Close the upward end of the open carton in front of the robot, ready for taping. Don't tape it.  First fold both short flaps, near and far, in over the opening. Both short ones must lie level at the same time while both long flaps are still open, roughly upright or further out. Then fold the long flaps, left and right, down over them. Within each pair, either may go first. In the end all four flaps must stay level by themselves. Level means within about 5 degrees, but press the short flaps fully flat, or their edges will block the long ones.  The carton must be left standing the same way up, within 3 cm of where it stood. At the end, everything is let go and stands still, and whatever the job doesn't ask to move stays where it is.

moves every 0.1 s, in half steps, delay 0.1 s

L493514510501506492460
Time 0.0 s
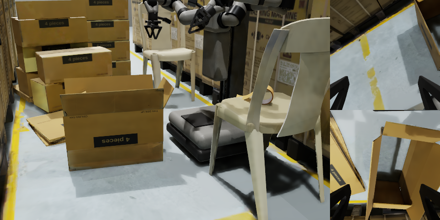C520 R481566751499600495537496407089e515520831 L528542651428562468496542591089e643511673

L484524522503512484460
L471560548505526467460
L460582570505538457460
L456598590507546457462
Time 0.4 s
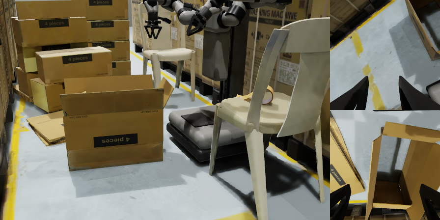C520 R481566751499600495537496407089e515520831 L525550657435573477513540591031e636504669

L458600595506548461478
L466604601505546467500
L472606603505546472500e360452471
L478604604504544480500e355468478
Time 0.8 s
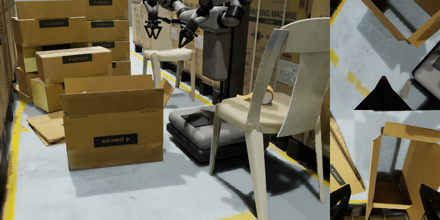C520 R481566751499600495537496407089e515520831 L516569676451587499549529582000e612490660

L483604601501542483500
L486604605499542487500
L488606606500542489500
L490610600499542493500
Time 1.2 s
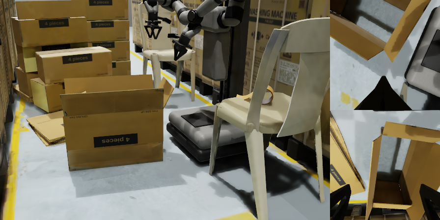C520 R481566751499600495537496407089e515520831 L512590696461591512573522564000e583489657

L493616593497542492500
L495624578495542491500
L497630568496542490500
L501630548497540488500e408606518
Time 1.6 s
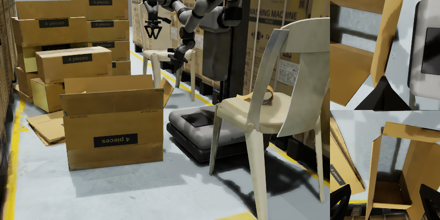C520 R481566751499600495537496407089e515520831 L509613711470593519589521540000e554503658

L504624536498538484500e433604515
L507592520499526487500
L502558510498516490500
L508526506499508493500
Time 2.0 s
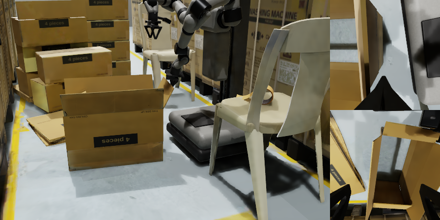C520 R481566751499600495537496407089e515520831 L508634716482596522597514519000e541519661

L501508503e499510497
L505502504e502506494
L507500505
hold
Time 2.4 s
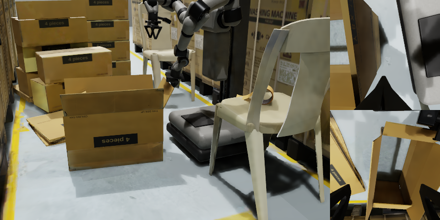C520 R481566751499600495537496407089e515520831 L509636717484596523598513517000e540521661

hold
hold
hold
hold
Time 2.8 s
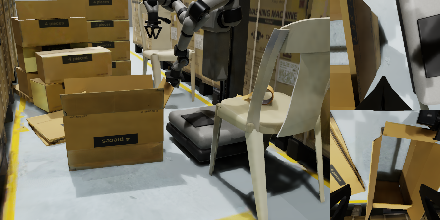C520 R481566751499600495537496407089e515520831 L509636717484596523598512517000e540521661

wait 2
R497502501496502500460 L486494496502498501500
R494504500493502501460 L474490494503494503500
R487508501486506503460 L449478487504486506500
R480512500477508503460 L429470479503480508500
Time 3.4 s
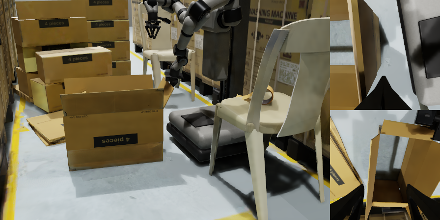C520 R480566751498600491536492407046e516525832 L507635717483596524597512519000e541521661

R472518499468512504462 L414470477504480510500
R466522499462514502478 L415478475504480510500e505508489
R458524497457516499500e534576512 L417494476504480510500e499524493
R451524492452520499500e536564508 L421510477505478509500
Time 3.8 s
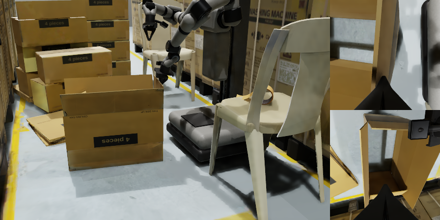C520 R474570750494595469529472408000e519542835 L489628713472593524592519533000e541521660

R450532494457520495500 L429532477506480507500
R451536492456520490500 L427538487508480508500
R446528490460522492500 L435552490507480509500
R445524487464522492500 L440560494507480509500
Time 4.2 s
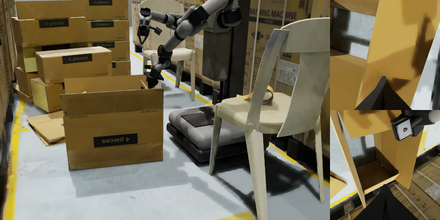C520 R463575748490582443515445418000e524552835 L474634707465591521585522547000e539530661

R440522488468522489500 L453570498507482509500
R436518486471524488500 L460574498507482509500
R435514484477524488500 L477566503506486507500
R436514482479524487500e472468495 L487552505504488506500
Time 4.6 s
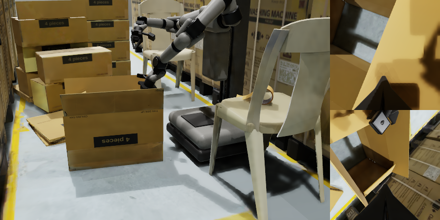C520 R452582746487569429497428431000e523555834 L464647705457588519577525559000e536543664

R434514481481524488500e467466490 L491532507502492505500
R434514481485524489500 L491522505502494505500
R438514478488526488500 L493508501
R436512471486528487500 L496502500
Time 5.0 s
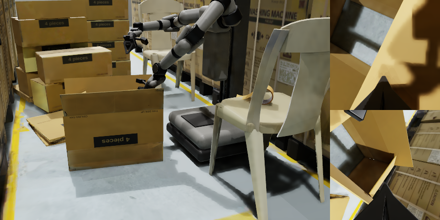C520 R441588742482563424477422441000e517552832 L463654706454587519574525563000e536549666

R444520468488526486500 L496486498
R449530468491526485500 L497470497
R452532465491528485500 L501434492506498500500
R455534464491528485500 L499404478506496500500e524438454
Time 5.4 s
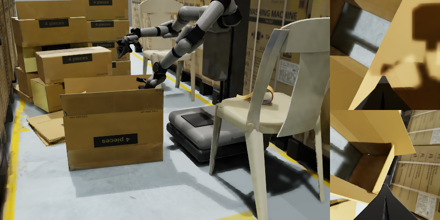C520 R430594736473559424459421454000e514561825 L464650708454586522574523564000e537547665

R460540461493528486500 L500384459506496500500e534420445
R462542460495528487500 L505376452506496500500
R470544457492528488500 L513384427507496499500
R473544456492528488500 L515390413506496500500
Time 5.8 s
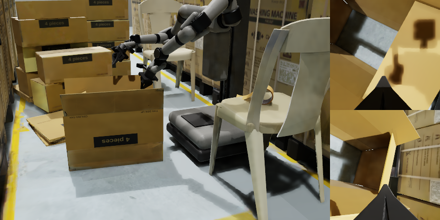C520 R423602729464558427443424467000e513570817 L466628702455585526573518566000e543532655

R477548456490530487500 L522414390509494499500
R480544455489530491500 L525430383509494499500
R484542456488530493500 L528462382507494499500
R489546459488528493500 L528482388506496500500
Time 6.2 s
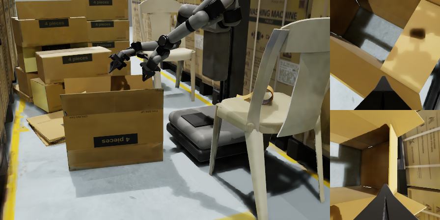C520 R418612720454558432432428484000e513579807 L470612682455584531571512569000e556518647

R491542464487524495500 L527532416507496499500
R496542468487522495500 L522568438507496499500
R497534477491518496500 L519604475509498495500
R498528480492514499500 L513614501510498496500
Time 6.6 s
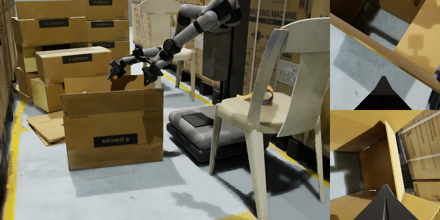C520 R417620713446554436429430501000e515586799 L473617666454583533569510572000e563520644

R498518490494510500500 L505586513508500497500
R500516494496508498500 L499554513
R499510497 L495520507
R500506500 L493504501
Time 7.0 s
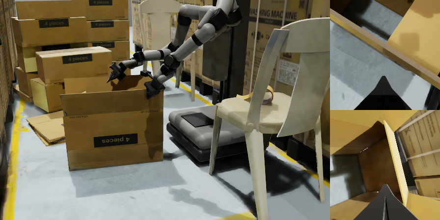C520 R417623711442552437429430508000e516588795 L476632667457583536569504572000e559530644

R499504502 L496500500
R499504502 L496500500
R499504502 L496500500
R498504504 L496500500
R499504502
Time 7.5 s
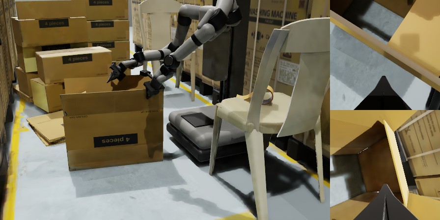C520 R417623711442552437429430508000e516588795 L475632667456582536569505572000e559530644

R500504500
hold
hold
hold
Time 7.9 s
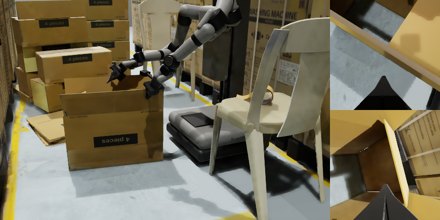C520 R417623711442552438429430508000e516588794 L475632667456582536569505572000e559530644

hold
B505500500
B510500500
B514500500
B518500500
B518500500
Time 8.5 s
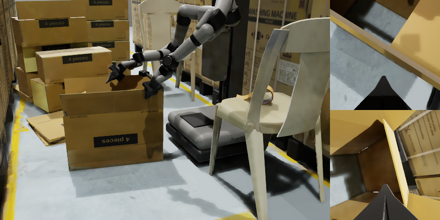C520 R415623710442552438429431508000e514588794 L473632666456582536569505572000e557530644

B519500500
B518500500
B519500500
B519500500
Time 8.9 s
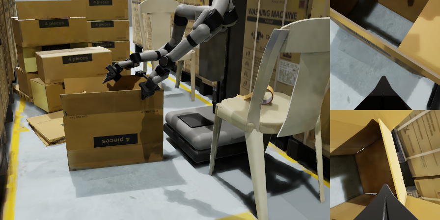C520 R411623708442552438429431508000e510588792 L469632665456582536569506572000e553530642

B519500500
B518500500
B518500500
B518500500
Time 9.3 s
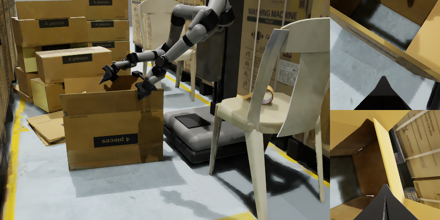C520 R406623706442552438429431508000e505588790 L464632663456582536569506572000e548530640

B518500500
B514500500
B509500500
hold
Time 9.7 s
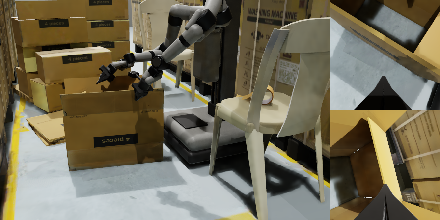C520 R402623705442552438429431508000e502588788 L460632661456582536569506572000e545530638

hold
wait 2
R486504498497504497500
R474510495496510494500
R441516486493520486500
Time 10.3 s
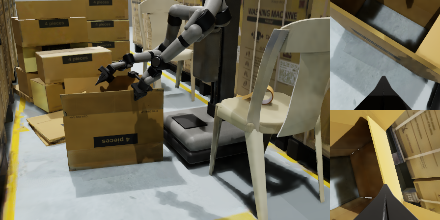C520 R401626704442553439427432510000e500588785 L460632661456582536569506572000e544530638

R413516481488528482500
R400516475486534481500
R404520466484534482500
R442532467485526483500
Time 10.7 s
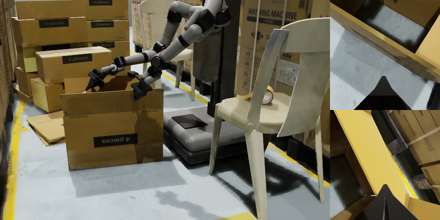C520 R384634704437559449423444530000e492584769 L460632661456582536569506572000e544530638

R476534468488520486500
R512550477487522486500
R539564484485526483500
R534562491489522485500
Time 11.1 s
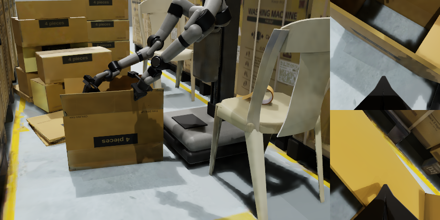C520 R380643701434562457425454548000e485573751 L460632661456582536569506572000e544530638

R526566505492518484500
R511544505493512491500
R505532504496510494500
R505516493
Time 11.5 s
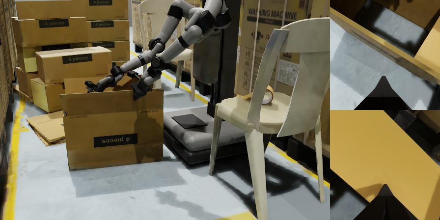C520 R384653702435566462428463559000e487576748 L459633662455581537569506572000e544531638

R502504490
R501488503
R504488506498498499500
R500484526501498498500
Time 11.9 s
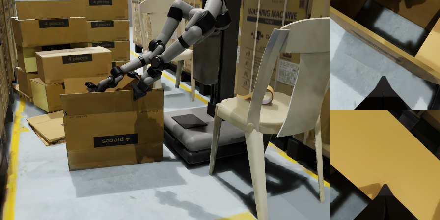C520 R386651698436565459427465559000e488579751 L459633661455581537569506572000e544532638

R513456540502496490500
R531418528499488487500
R532388542498484488500
R532388563499484487500
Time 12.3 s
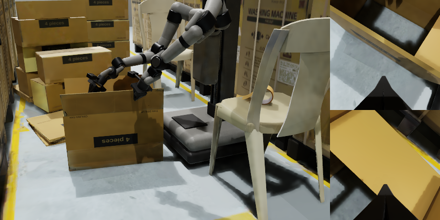C520 R390638702442569456423469555000e490585767 L459632661455582537569506572000e545532638

R535402582500482485500
R539414593501482483500
R536432615501484483500
R535444623502484486500
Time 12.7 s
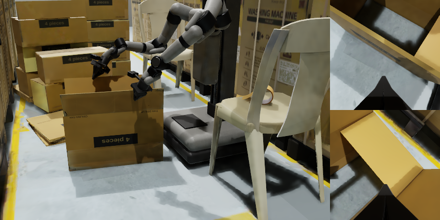C520 R396617717454573449414478546000e490581788 L459632661455582537569506572000e545532638

R539474629503484484500
R540494626501484483500
R533534596500484485500
R531566565501484487500
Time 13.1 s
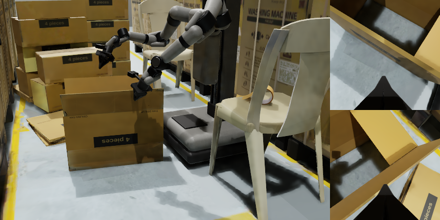C520 R401610742466577446409487538000e495575807 L459632661455582537569506572000e545532638

R530600528498484484500
R521616513498484484500
R512586498498488488500
R505546487496490494500
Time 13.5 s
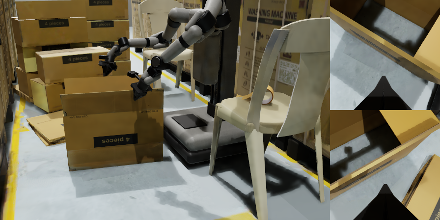C520 R406630750479580444405496530000e498576810 L459632662455582537569506572000e545532638

R495504485497492501500
R494492493
R500494494
R502498494
